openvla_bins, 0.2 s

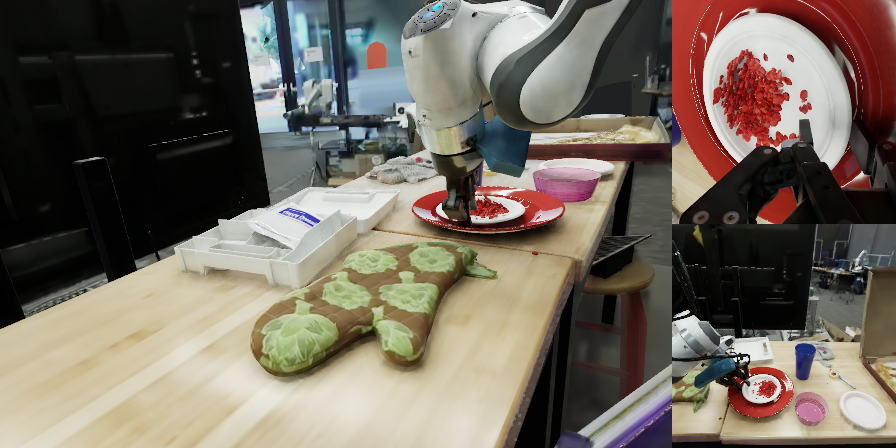R 222 -19 726, 34 64 69, -38 76 -52, 34. Camera 270, -9 -94 -32

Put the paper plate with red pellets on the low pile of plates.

128 128 128 128 127 129 1
